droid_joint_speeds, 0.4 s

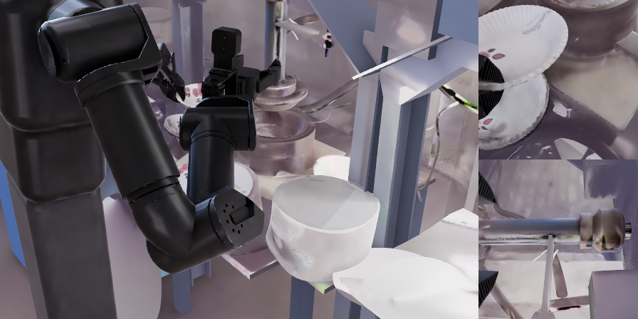R joints -7 -43 38 -138 -36 18 -22, 435 -8 237, 82 58 0, 58 -82 0, 71. L joints 31 83 8 -126 -23 5 -40, 400 301 51, 45 -26 -85, -71 48 -52, 4. Camera -279 -1039 722, 47 73 -50, 84 -54 0

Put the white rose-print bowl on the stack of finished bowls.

[0.00, 0.00, 0.00, 0.00, 0.00, 0.00, 0.00, 0.24, 0.03, -0.03, 0.01, 0.17, -0.02, -0.11, -0.02, 1.00]
